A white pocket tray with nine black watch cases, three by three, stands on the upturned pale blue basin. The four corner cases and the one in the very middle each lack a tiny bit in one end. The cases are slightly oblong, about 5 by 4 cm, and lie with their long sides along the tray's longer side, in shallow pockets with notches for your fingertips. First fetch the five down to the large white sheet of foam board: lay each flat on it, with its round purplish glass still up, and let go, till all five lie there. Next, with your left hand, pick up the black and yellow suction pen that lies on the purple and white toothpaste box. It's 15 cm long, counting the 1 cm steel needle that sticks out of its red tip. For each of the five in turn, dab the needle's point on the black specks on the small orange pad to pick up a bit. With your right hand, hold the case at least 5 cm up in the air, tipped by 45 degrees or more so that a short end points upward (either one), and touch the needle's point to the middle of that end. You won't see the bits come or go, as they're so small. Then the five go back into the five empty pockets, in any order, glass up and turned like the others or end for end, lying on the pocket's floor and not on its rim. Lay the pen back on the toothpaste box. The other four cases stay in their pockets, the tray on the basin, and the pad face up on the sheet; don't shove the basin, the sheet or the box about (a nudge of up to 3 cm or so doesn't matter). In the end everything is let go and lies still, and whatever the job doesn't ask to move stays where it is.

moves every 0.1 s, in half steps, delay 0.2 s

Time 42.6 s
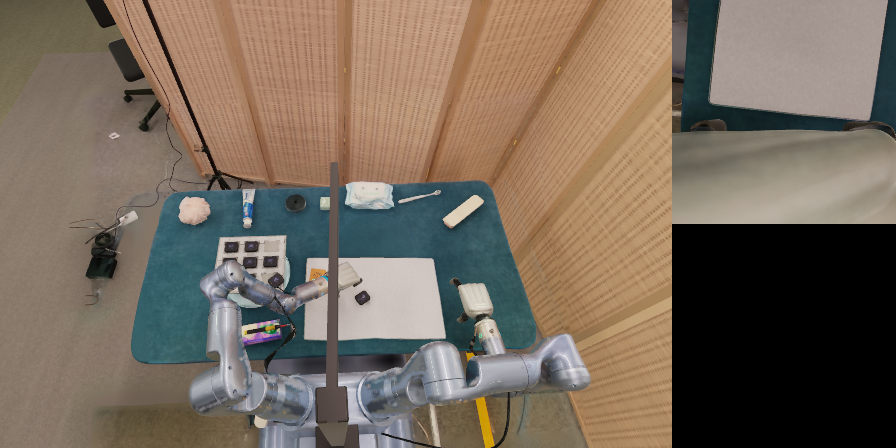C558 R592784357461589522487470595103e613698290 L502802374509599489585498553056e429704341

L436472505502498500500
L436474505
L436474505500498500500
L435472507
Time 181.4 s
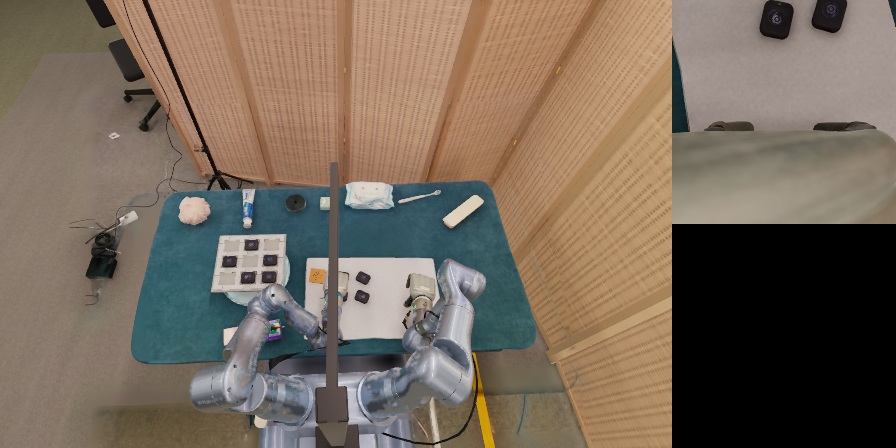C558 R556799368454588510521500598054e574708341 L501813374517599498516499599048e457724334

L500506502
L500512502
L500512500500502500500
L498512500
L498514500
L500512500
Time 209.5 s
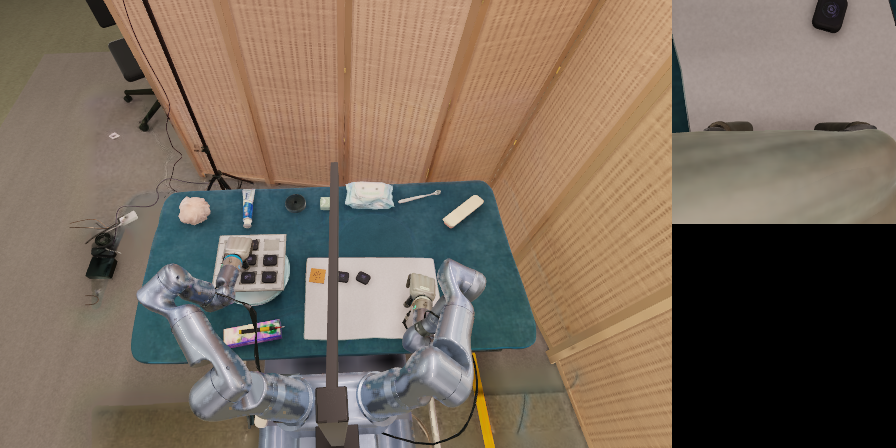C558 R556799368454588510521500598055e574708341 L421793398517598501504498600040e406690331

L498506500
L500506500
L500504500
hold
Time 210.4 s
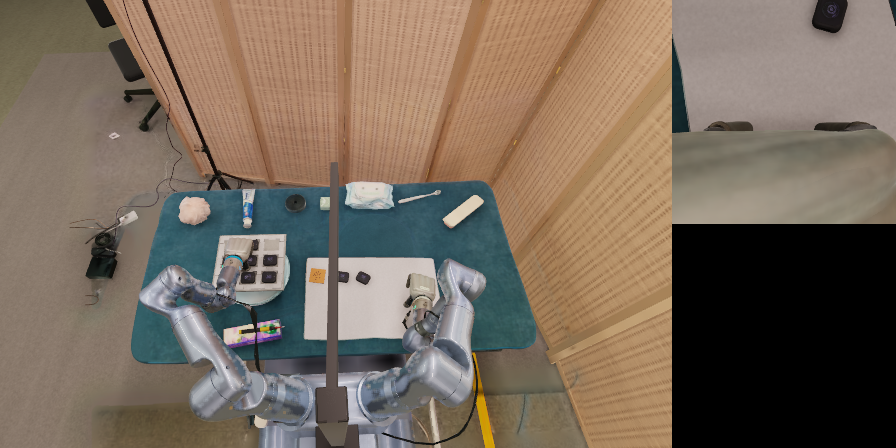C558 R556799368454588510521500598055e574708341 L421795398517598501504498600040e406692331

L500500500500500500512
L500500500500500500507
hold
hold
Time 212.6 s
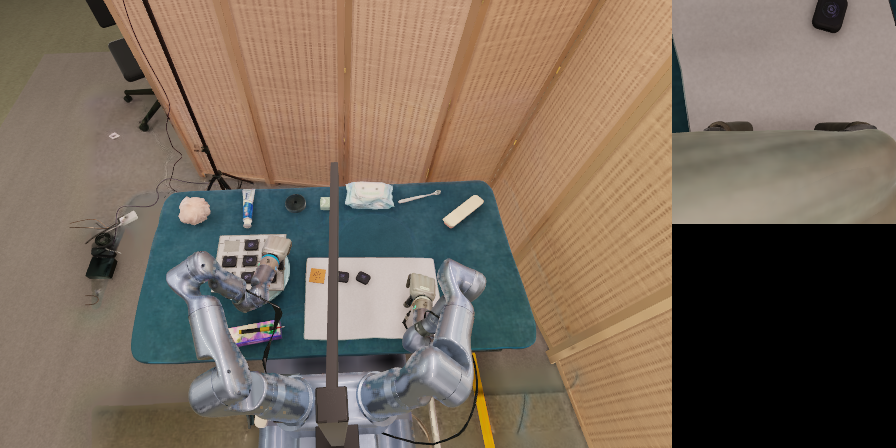C558 R556799368454588510521500598056e574708341 L456790395517599498522498598046e422690340

L572516497500510500500
L572516497500510498500
L570516497500510498500
L570516497502512500500
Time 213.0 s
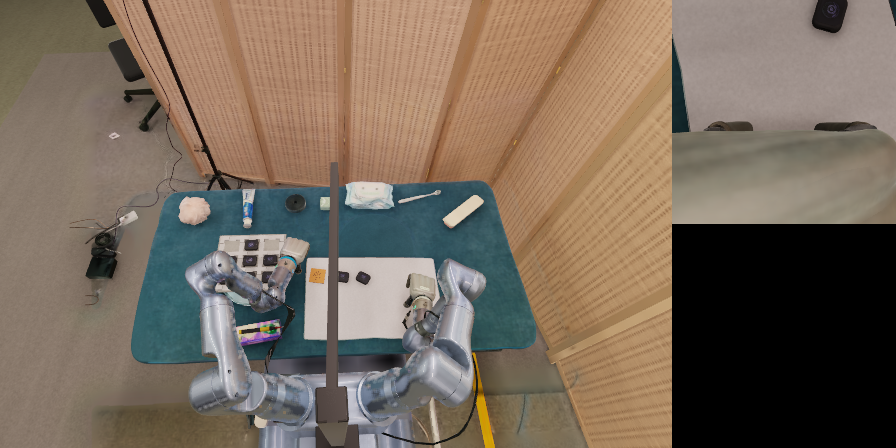C558 R556799368454588510521500598056e574708341 L471794394517598496529499596046e430694342

L572518497500512500500
L573518495500510500500
L573518495500510500500
L573520495500512500506
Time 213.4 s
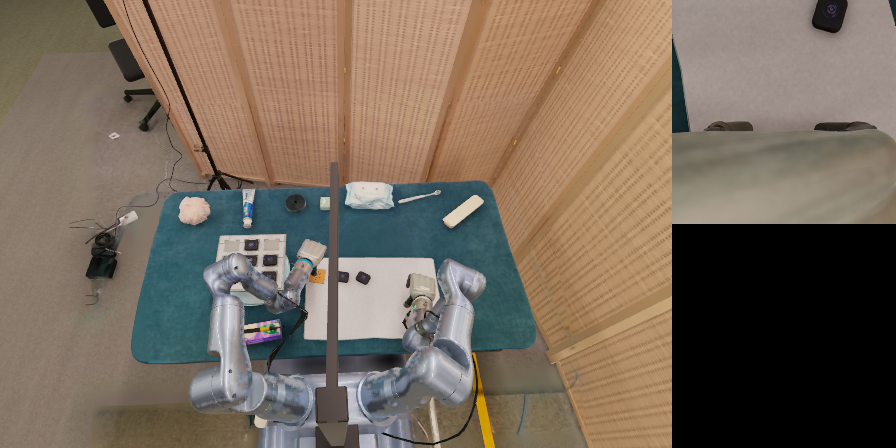C558 R556799368454588510521500598056e574708341 L484797394517598495536498593046e438699343

L570520497500512500506
L571520495500510500500
L571520493500510500500
L571522493500512500500
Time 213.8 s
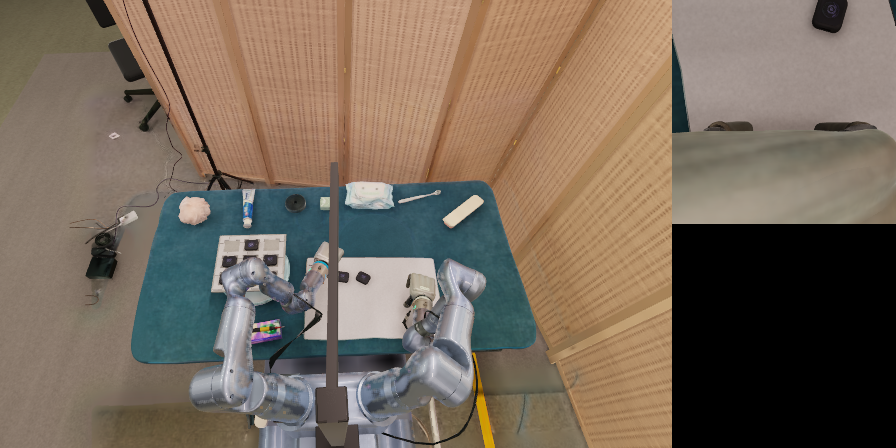C558 R556799368454588510521500598056e574708341 L498802393516599494542498591048e447704343

L569520494500512500500
L544512497500506500500
L535512497500506500500
L537514498
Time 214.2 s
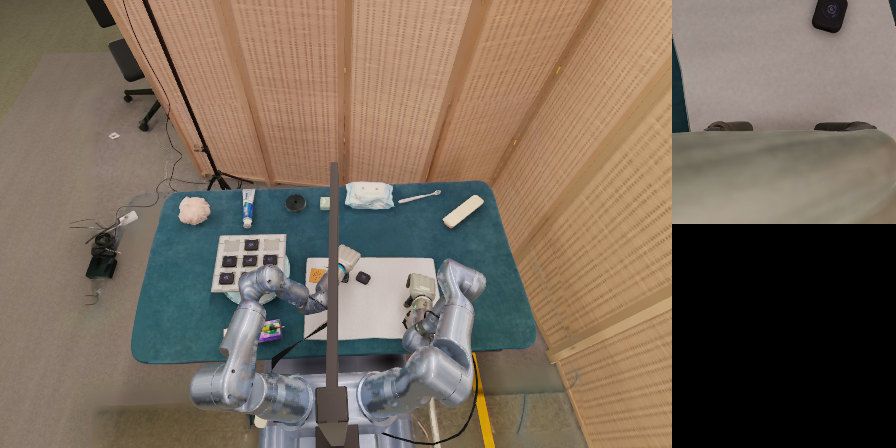C558 R556799368454588510521500598056e574708341 L510806392516598493548499588048e455709341

L540512494500506500500
L532510495
L520510500500504500500
L517512497
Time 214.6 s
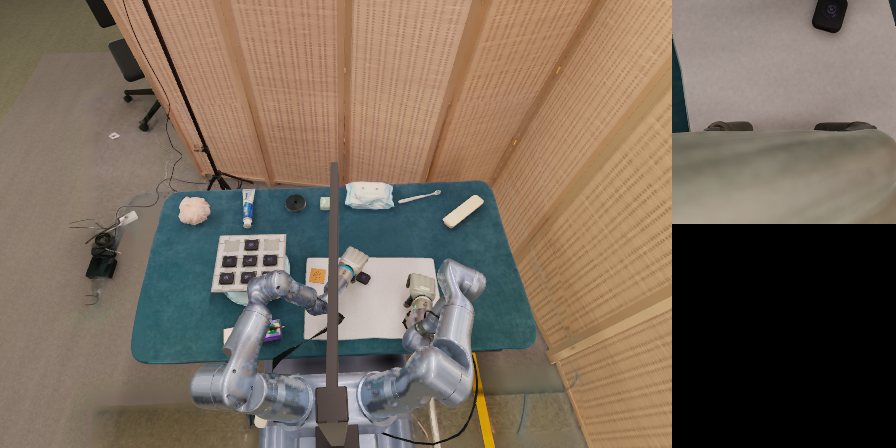C558 R556799368454588510521500598056e574708341 L517808392516598493551498586049e460712339

L513512499
L513510497500504500500
L513510499
L512510501
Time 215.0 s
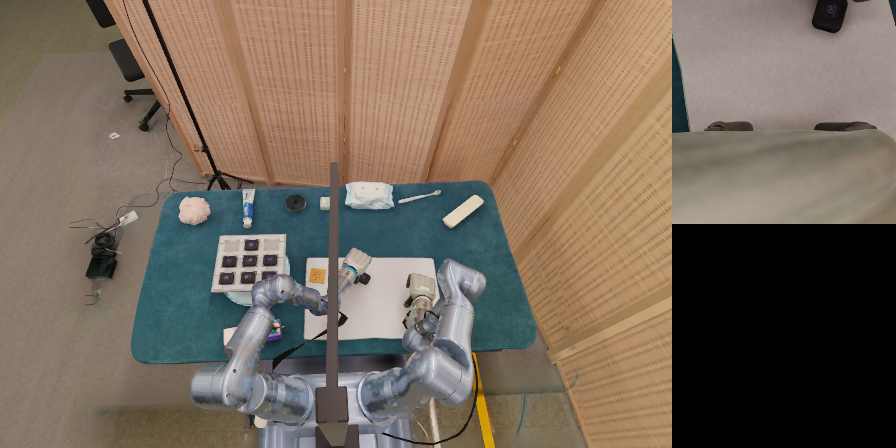C558 R556799368454588510521500598056e574708341 L519811391516598492552499585049e462714337

L511510498
L509504498
L504500499
hold
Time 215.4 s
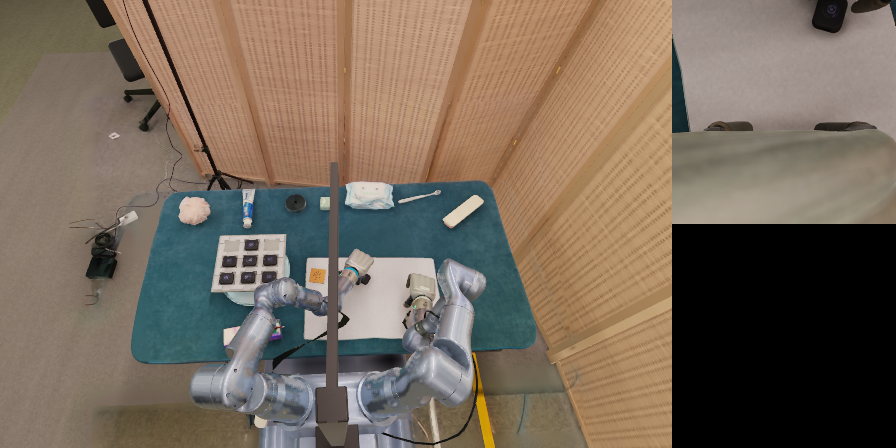C558 R556799368454588510521500598056e574708341 L521813391515598492553499585049e463716336

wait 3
L504504501
L504512501
L502516498
L500516498
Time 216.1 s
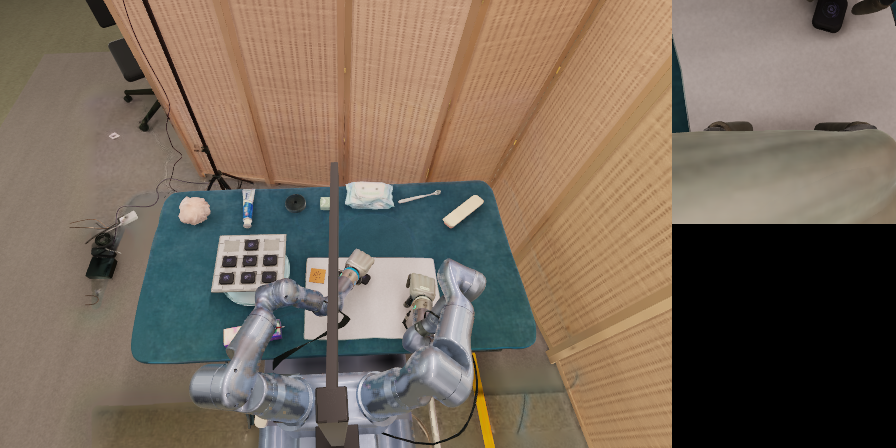C558 R556799368454588510521500598056e574708341 L521813392515598492553498585049e463717336

L498516500
L498512498
L498510498500500500491
L498508500500500500491
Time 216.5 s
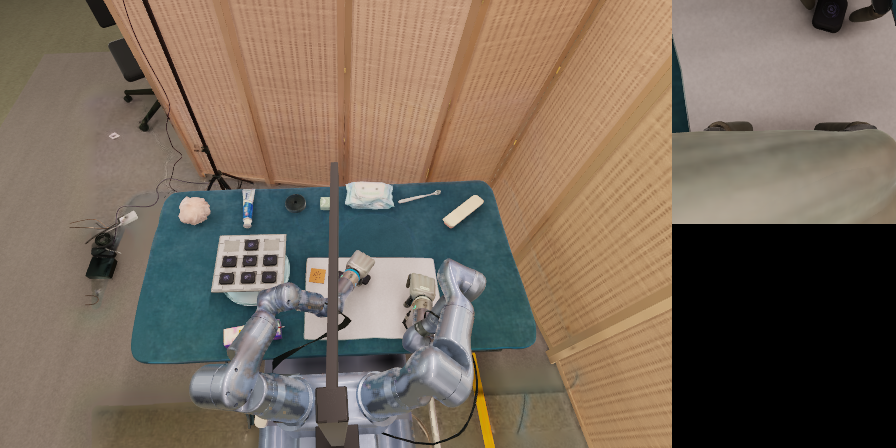C558 R556799368454588510521500598056e574708341 L522816392516598492553498585049e464720334

L498508500
L498506500
L498504500
L498504500
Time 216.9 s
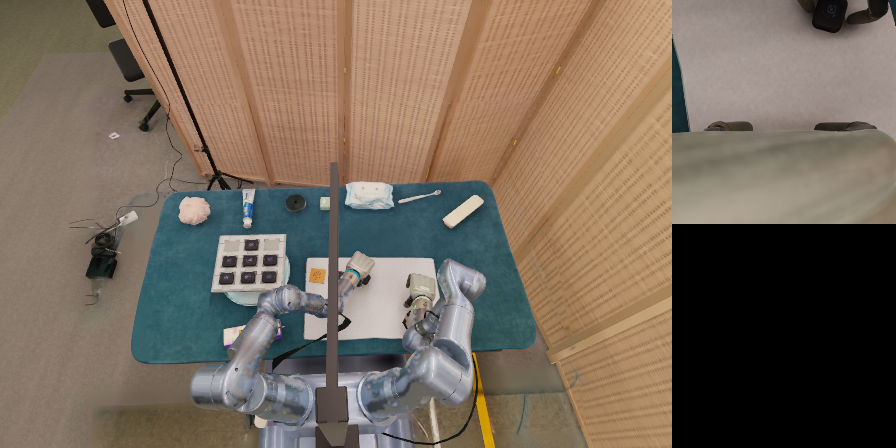C558 R556799368454588510521500598056e574708341 L522817392516598492553498585047e464721334

hold
hold
hold
L500500500
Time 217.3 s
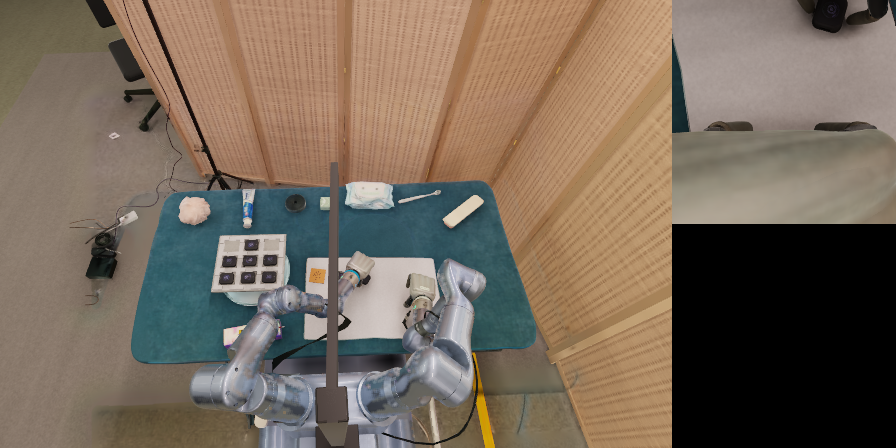C558 R556799368454588510521500598056e574708341 L522817392516598492553498585047e464721333

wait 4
L500500500
L500500500500500500479
L500500500500500500479
L500500500500500500488
L500500500500500500488
L500500500500500500488
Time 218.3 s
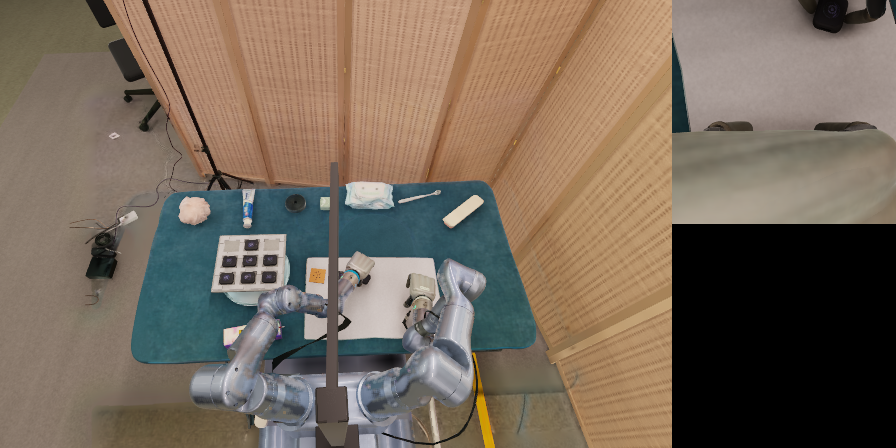C558 R556799368454588510521500598056e574708341 L522817392516598492553498585040e464720334

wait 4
L500492500
L500486500
L500476502
L499468504
L491464506502498498490
L484460507502496498490
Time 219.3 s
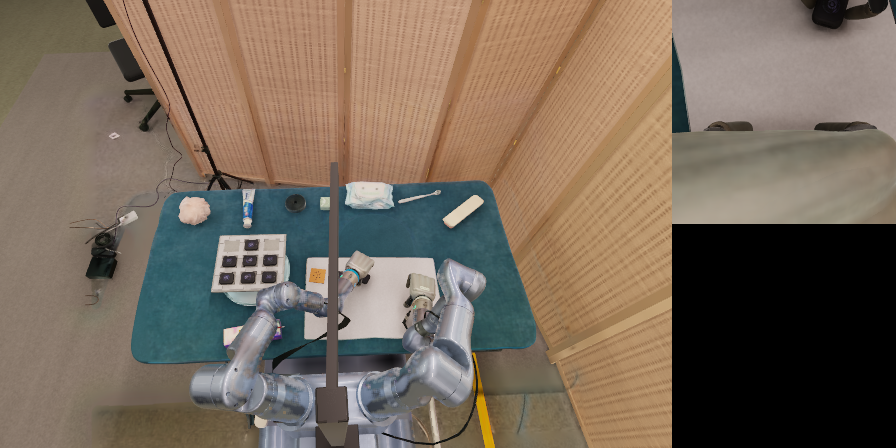C558 R556799368454588510521500598056e574708341 L521814391515598491553499585040e463717336

L469462512500494500490
L456464515500492500490
L442470520500488500490
L435476519500486500490
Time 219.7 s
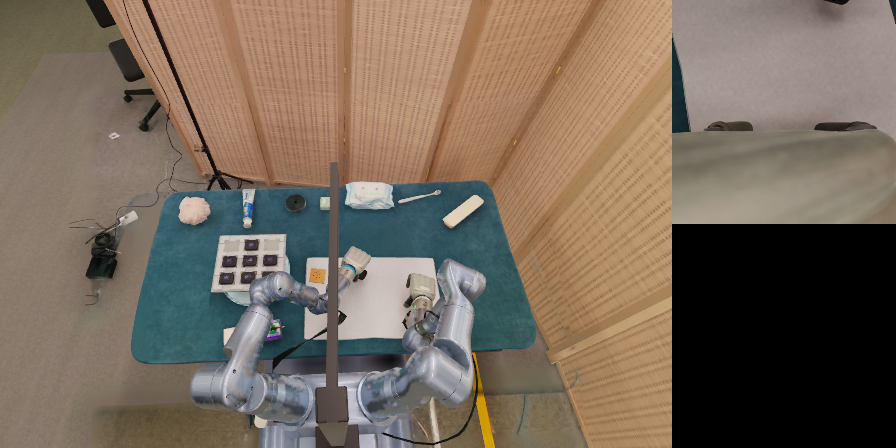C558 R556799368454588510521500598056e574708341 L515807393516598492550498587040e458710339

L432478520502486500490
L432478520502488500490
L432478520500488500490
L430476520500488500490
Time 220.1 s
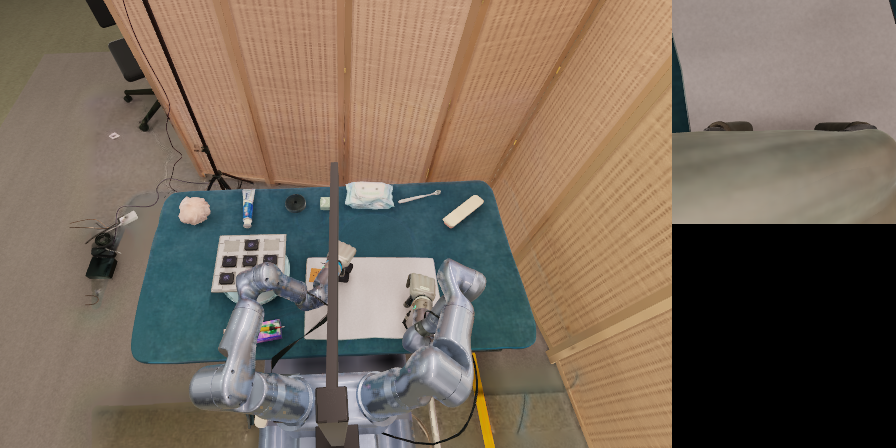C558 R556799368454588510521500598056e574708341 L502802397516598494542499591040e451705342

L432478520500486498490
L432478520500486500490
L432478520500488500490
L430476520502488500490
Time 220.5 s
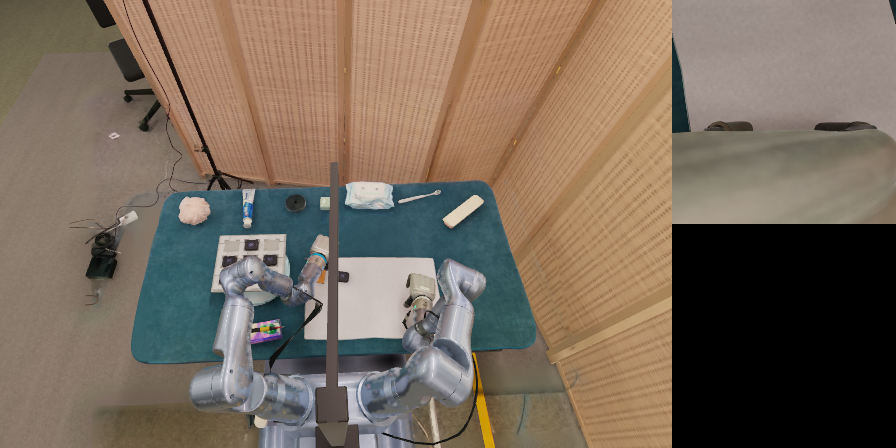C558 R556799368454588510521500598056e574708341 L488798401517598495533499594040e442700343

L431476518500488500490
L435476519500488500490
L461486512500492500490
L459488510500492500490
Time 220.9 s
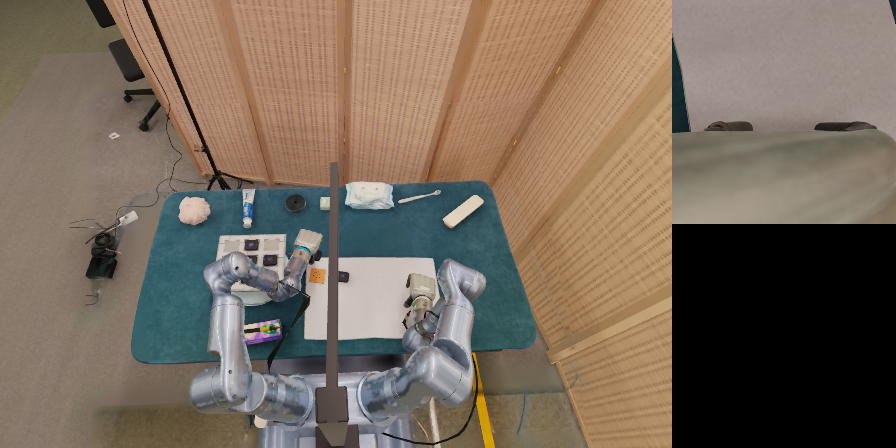C558 R556799368454588510521500598056e574708341 L474793405517598497525498597040e435695343

L447482511500490498490
L456484513502492500490
L459486512500492500490
L448484513498490500490
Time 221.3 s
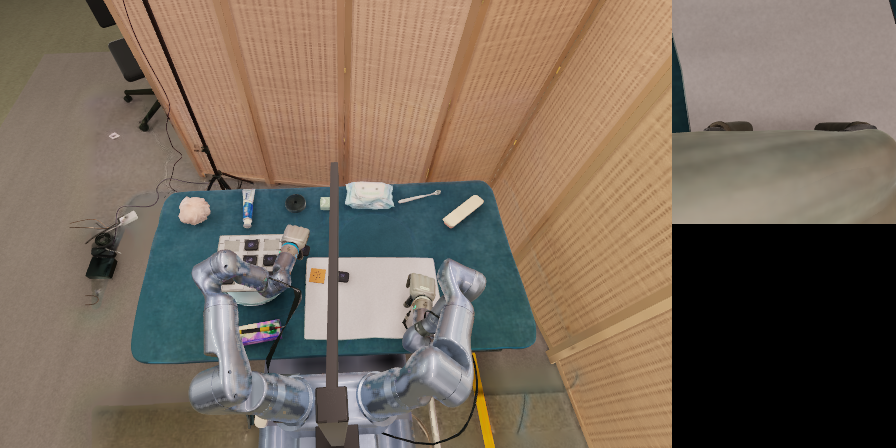C558 R556799368454588510521500598056e574708341 L465791407517599499519498598040e430692342

L430480522500486500490
L430484520500488500490
L433490518500488500490
L441494516502490500490
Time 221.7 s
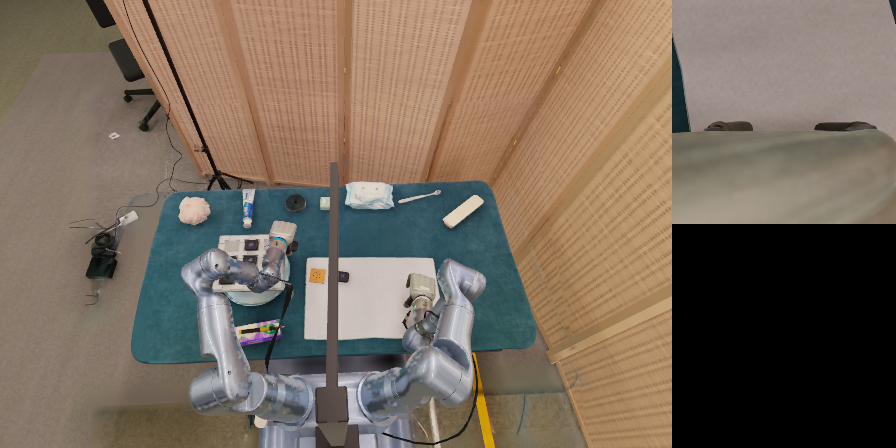C558 R556799368454588510521500598056e574708341 L454788410518598499512499599040e425689341

L459496512502492498490
L467500509500494500490
L471502510500494500490
L474502509
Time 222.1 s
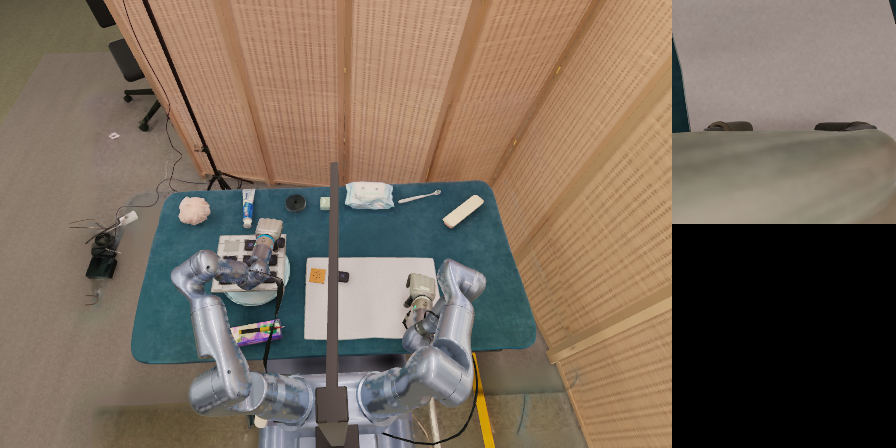C558 R556799368454588510521500598056e574708341 L444787412518598500506499600040e421689340

L478502506500496500490
L485500505
L491504504
L493510503
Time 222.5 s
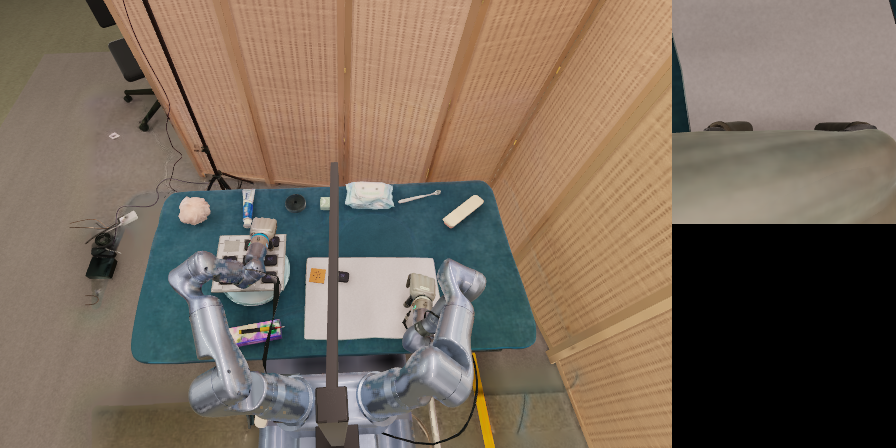C558 R556799368454588510521500598056e574708341 L440788414518598501504499600040e420690339

L496514501
L496514501500498500490
L498508502
hold
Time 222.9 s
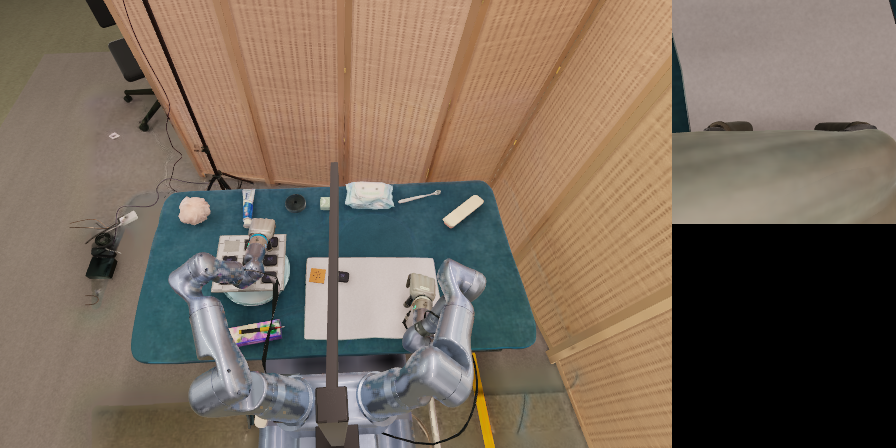C558 R556799368454588510521500598056e574708341 L439791414517598501503499600040e420691339

hold
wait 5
L500506502
L500512502
L500512500
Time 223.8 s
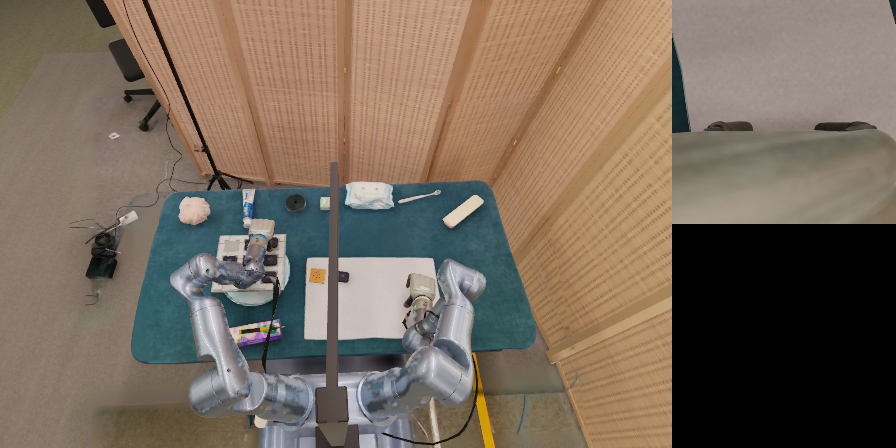C558 R556799368454588510521500598056e574708341 L439791415517598501502498600040e420692339

L500512498
L500514500
L500512498
L500508498
